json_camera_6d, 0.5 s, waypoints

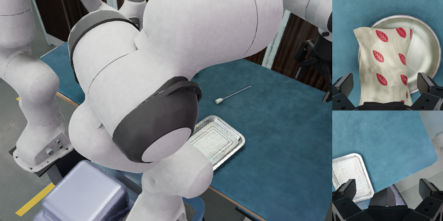R 363 -58 734, 0 67 75, 43 67 -60, 85. L -110 -179 1295, 0 67 74, -66 56 -50, 85. Camera 909, 0 -66 -75
{"right": {"position": [0.363, -0.058, 0.734], "rotation": [0.902, -0.323, 0.288, 0.432, 0.673, -0.601], "gripper": 0.085}, "left": {"position": [-0.110, -0.179, 1.295], "rotation": [0.749, 0.495, -0.441, -0.663, 0.557, -0.500], "gripper": 0.085}}

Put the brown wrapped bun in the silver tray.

{"right": {"position": [0.363, -0.058, 0.734], "rotation": [0.902, -0.323, 0.288, 0.432, 0.672, -0.601], "gripper": 0.085}, "left": {"position": [-0.109, -0.163, 1.313], "rotation": [0.749, 0.494, -0.442, -0.662, 0.560, -0.498], "gripper": 0.085}}
